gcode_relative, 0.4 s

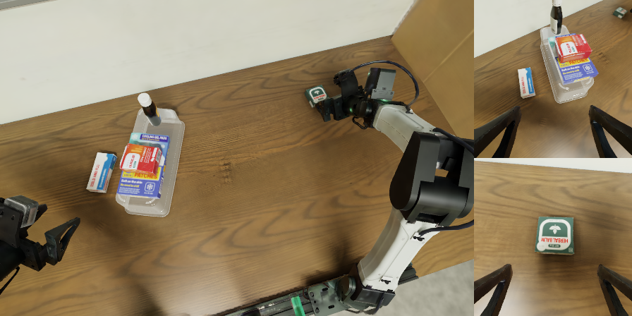R 520 -419 66, 67 10 -74, 13 -99 -1, 94. L 325 326 241, 62 -47 -62, -59 -81 2, 73. Camera 153 1 766, 35 -10 -93, -27 -96 0

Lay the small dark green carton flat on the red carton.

T1 G91 G1 X-0.2 Y-0.5 Z0.1 A0.0 B0.0 C0.0 S94.9
T2 G91 G1 X0.0 Y0.0 Z0.0 A0.0 B0.0 C0.0 S74.0
